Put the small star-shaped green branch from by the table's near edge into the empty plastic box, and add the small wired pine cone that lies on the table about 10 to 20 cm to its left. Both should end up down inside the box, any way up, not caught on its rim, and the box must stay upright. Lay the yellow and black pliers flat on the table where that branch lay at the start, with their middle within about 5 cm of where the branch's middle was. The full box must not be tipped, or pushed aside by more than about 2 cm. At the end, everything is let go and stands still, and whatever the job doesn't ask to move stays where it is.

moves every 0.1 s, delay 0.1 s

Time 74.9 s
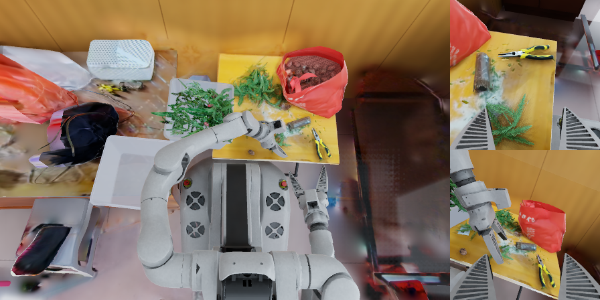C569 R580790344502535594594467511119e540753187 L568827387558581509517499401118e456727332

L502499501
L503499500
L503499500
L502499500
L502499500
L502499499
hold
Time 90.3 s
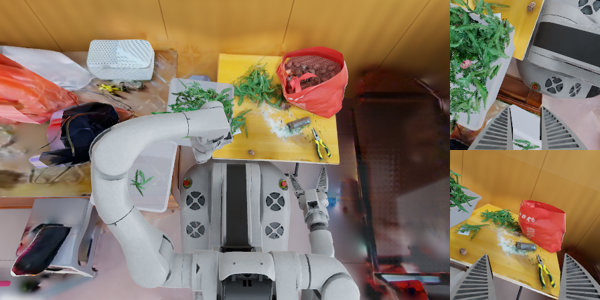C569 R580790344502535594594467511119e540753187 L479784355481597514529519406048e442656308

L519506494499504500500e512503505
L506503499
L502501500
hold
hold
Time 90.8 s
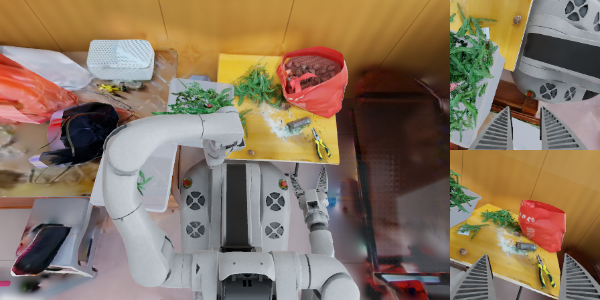C569 R580790344502535594594467511119e540753187 L486786352481597514525518405048e449658311

L510506504501499497500e501503503
L535521510501495491500e506514514
L566539518500489483500e512530527
L585553528500481479500e518545536
L589560537501473478500e522557538
L576564542501467481500e522564535
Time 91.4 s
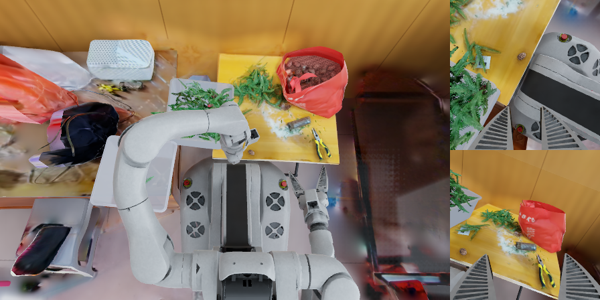C569 R580790344502535594594467511119e540753187 L513800362502599515547512413048e453670320

L554566540500463486500e521566529
L530565531498464491500e519562521
L512555519497470496500e516550513
L502537509498480499500e511533507
L501518501499492500500e505515503
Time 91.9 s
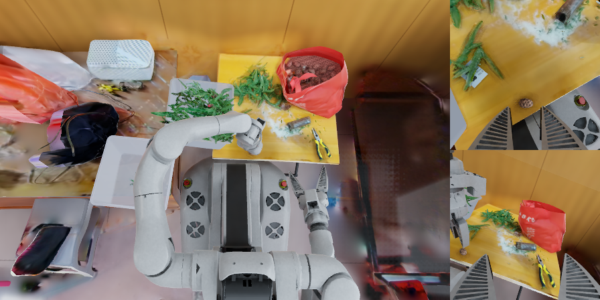C569 R580790344502535594594467511119e540753187 L532827380510598519588501452048e462696331

L501506499
hold
hold
hold
L501506501
L502511502
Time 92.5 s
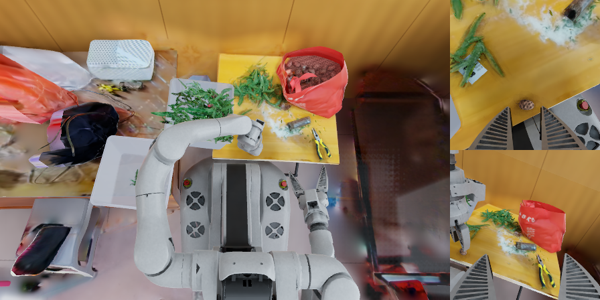C569 R580790344502535594594467511119e540753187 L532831380509598519590500456048e464700331

L502513502500499500500
L501514503
L501515504
L500512503
L500512502e509503499
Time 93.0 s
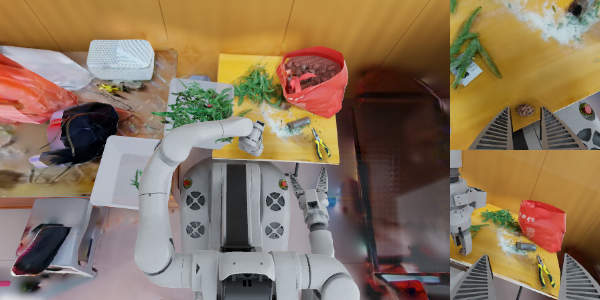C569 R580790344502535594594467511119e540753187 L533836381509598519590500457048e466704332

L500514503e510505499
L502508503
L501504501500500500495
L499502501500500500495
L498501501500500500490
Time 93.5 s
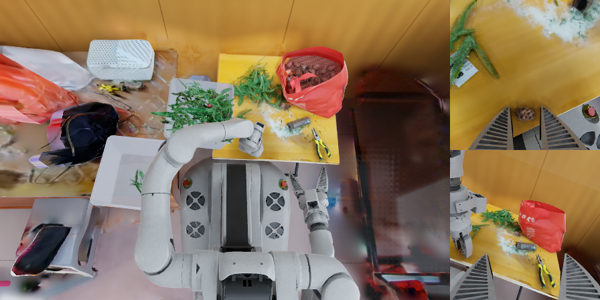C569 R580790344502535594594467511119e540753187 L534840382509598519590500457045e469706331

L498501500500501500490
L498501500500501500490
L499500500500500500490
L499500500500500500490
L499500500500500500490
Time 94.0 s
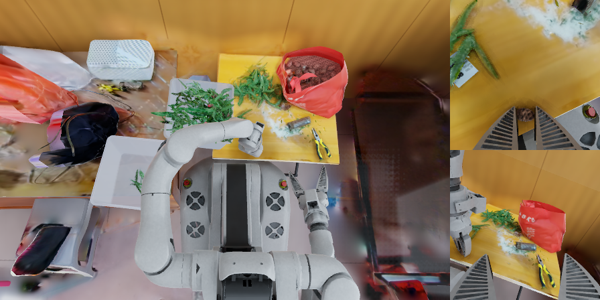C569 R580790344502535594594467511119e540753187 L534840382509598519590500457028e469705332

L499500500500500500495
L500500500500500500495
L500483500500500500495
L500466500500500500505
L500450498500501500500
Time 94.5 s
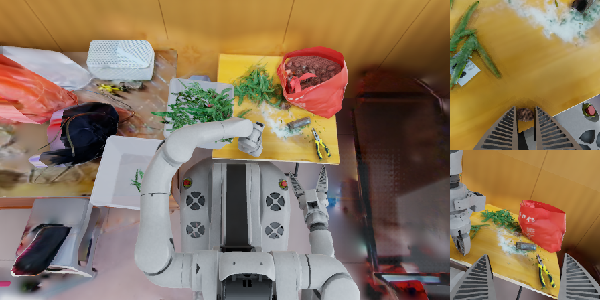C569 R580790344502535594594467511119e540753187 L533837381509598518590500457028e468703331

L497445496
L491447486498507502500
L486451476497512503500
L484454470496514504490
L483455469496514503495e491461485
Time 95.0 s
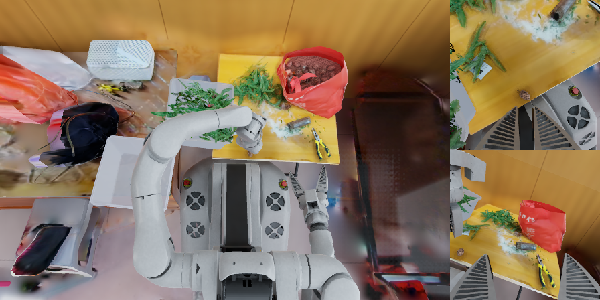C569 R580790344502535594594467511119e540753187 L529813373507599514584501446020e461687328

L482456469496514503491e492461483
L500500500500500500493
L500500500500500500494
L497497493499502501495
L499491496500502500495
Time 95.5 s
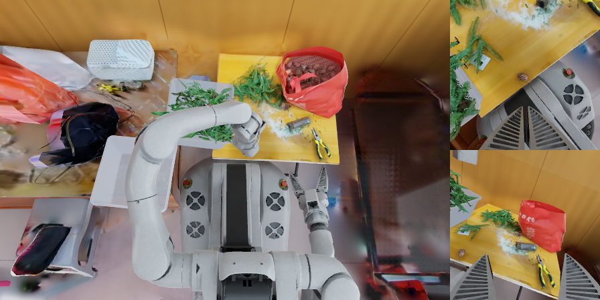C569 R580790344502535594594467511119e540753187 L524805366505599510577502437002e459678325

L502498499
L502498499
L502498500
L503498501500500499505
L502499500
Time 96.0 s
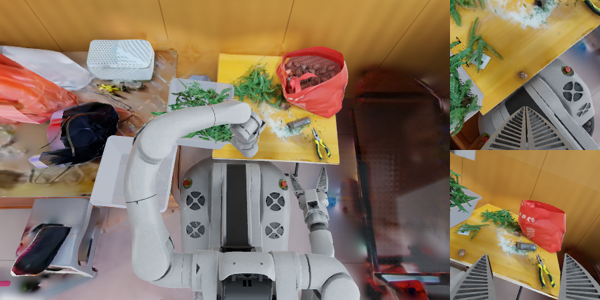C569 R580790344502535594594467511119e540753187 L524803365506599509577502436000e459677324

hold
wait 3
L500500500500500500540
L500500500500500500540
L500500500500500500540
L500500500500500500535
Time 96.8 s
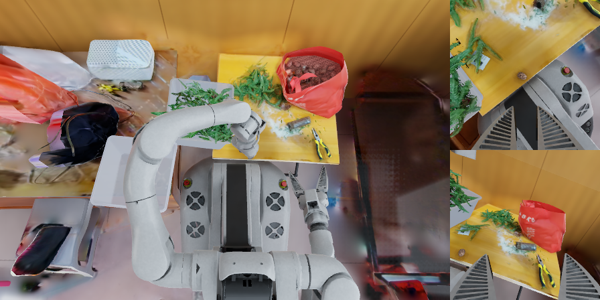C569 R580790344502535594594467511119e540753187 L524803365506599509577501436039e458677324

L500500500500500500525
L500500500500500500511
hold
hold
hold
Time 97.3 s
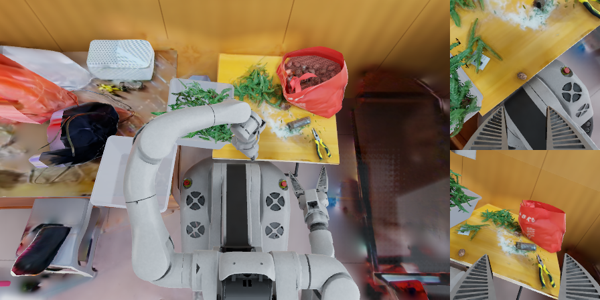C569 R580790344502535594594467511119e540753187 L524803365506599509577501436068e458678325

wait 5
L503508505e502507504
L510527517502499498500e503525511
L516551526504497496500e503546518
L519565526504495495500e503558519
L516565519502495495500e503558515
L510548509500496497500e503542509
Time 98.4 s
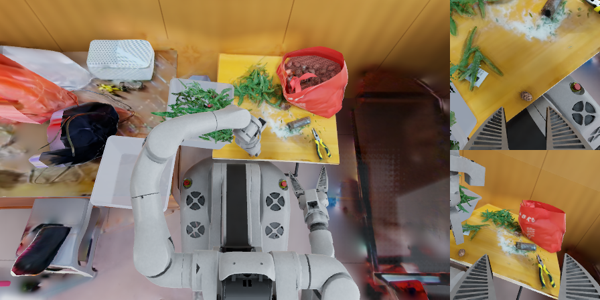C569 R580790344502535594594467511119e540753187 L530821377511598517579502439068e459692330

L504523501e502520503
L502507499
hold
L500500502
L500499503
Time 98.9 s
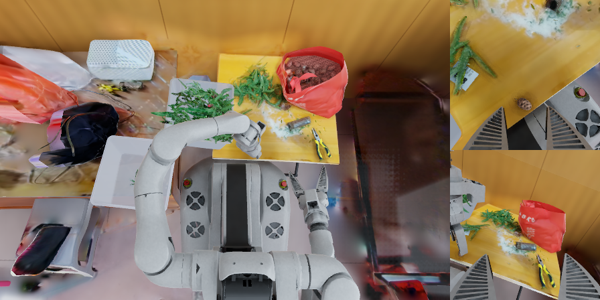C569 R580790344502535594594467511119e540753187 L532830378512598516581500441068e460702332

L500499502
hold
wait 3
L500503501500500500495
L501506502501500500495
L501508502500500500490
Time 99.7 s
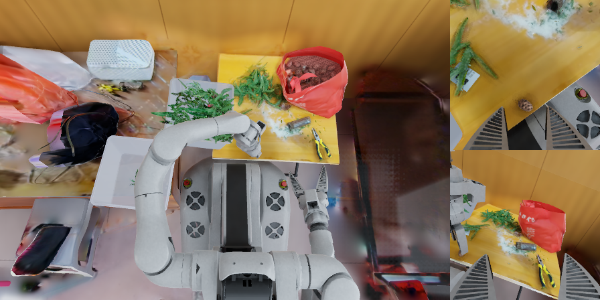C569 R580790344502535594594467511119e540753187 L532831379512598517581500441065e460702332

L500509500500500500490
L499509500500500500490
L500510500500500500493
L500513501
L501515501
